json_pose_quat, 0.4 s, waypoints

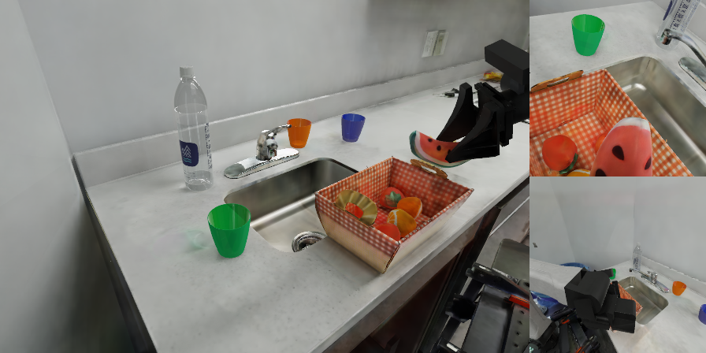R 298 -95 177, 56 67 -48, 82 -55 19, 40. Camera 87 469 418, 69 -51 -50, -59 -81 1
{"arm": {"position": [0.298, -0.095, 0.177], "rotation": [0.164, -0.734, -0.447, -0.484], "gripper": 0.040}}

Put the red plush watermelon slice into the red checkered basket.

{"arm": {"position": [0.295, -0.080, 0.189], "rotation": [0.152, -0.704, -0.476, -0.505], "gripper": 0.035}}
